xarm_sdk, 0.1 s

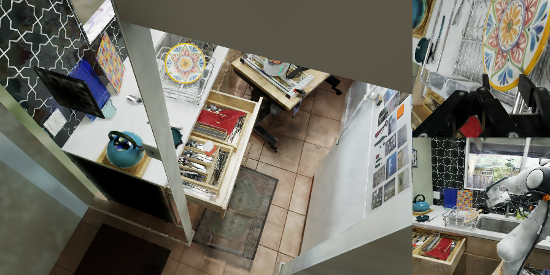R 463 -240 428, 79 9 -60, -46 -57 -68, 41. Camera 1392 833 1693, -34 -39 -86, -75 66 -1
arm.set_servo_cartesian([462.6, -239.6, 428.5, -131.5, -24.4, -63.5])
arm.set_gripper_position(394)

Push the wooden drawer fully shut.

arm.set_servo_cartesian([460.2, -199.2, 426.7, -136.2, -27.3, -47.9])
arm.set_gripper_position(384)
